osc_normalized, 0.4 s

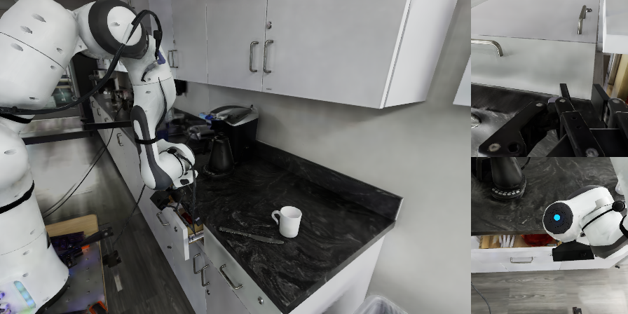R 461 140 -22, 33 -24 -91, 2 97 -25, 30. Camera 178 -562 545, 51 78 -37, 84 -54 2

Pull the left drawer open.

[-0.009, 0.298, 0.023, 0.069, 0.044, 0.007, 0.31]
